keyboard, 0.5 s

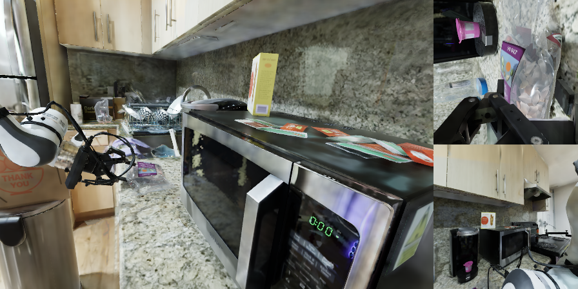R -292 328 706, 83 39 39, -36 92 -16, 60. Camera 366, 2 28 96, 100 -7 0

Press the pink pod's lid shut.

> d37 r77 w7 x31
